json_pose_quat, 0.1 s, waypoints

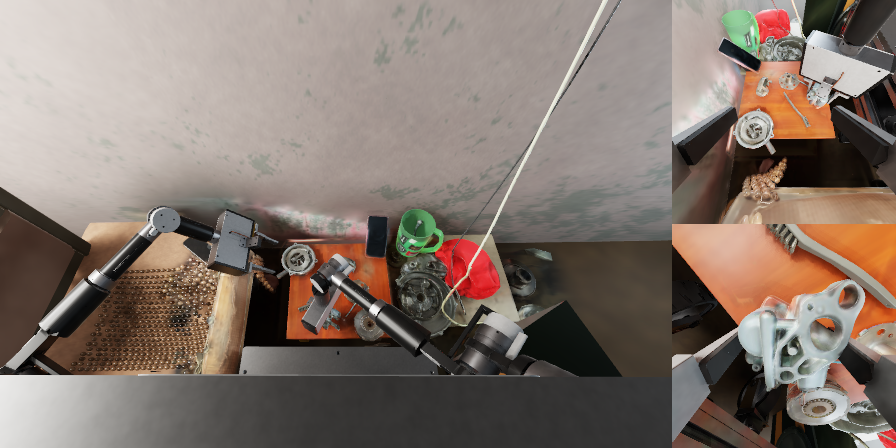R 382 42 59, -1 -1 -100, 87 -49 0, 66. L 496 188 266, 1 -71 -70, -100 -1 0, 82. Base. Camera 146 0 1011, 52 1 -85, 0 -100 -1
{"right": {"position": [0.382, 0.042, 0.059], "rotation": [0.002, 0.862, 0.507, -0.008], "gripper": 0.066}, "left": {"position": [0.496, 0.188, 0.266], "rotation": [0.270, 0.656, -0.649, 0.275], "gripper": 0.082}, "base": [0.000, 0.000, 0.000]}

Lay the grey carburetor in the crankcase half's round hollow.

{"right": {"position": [0.381, 0.041, 0.078], "rotation": [0.004, 0.862, 0.507, 0.000], "gripper": 0.025}, "left": {"position": [0.496, 0.188, 0.265], "rotation": [0.269, 0.657, -0.648, 0.274]}, "base": [0.000, 0.000, 0.001]}
